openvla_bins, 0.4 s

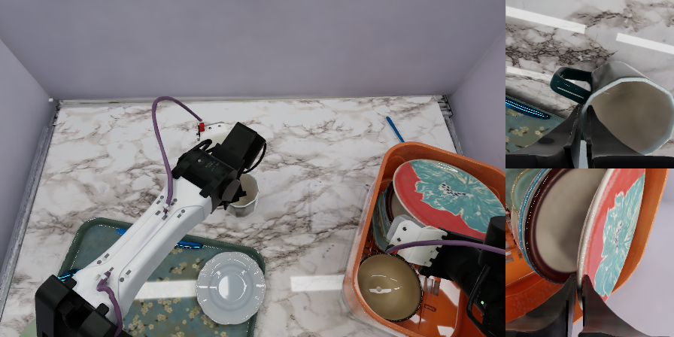R 346 122 576, 2 -29 96, 27 -92 -29, 7. L -67 53 716, -14 -2 99, 96 -24 13, 5. Camera 772, 0 -45 -89

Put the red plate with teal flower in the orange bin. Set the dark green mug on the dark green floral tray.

126 143 141 128 128 129 11 126 129 123 125 126 128 54
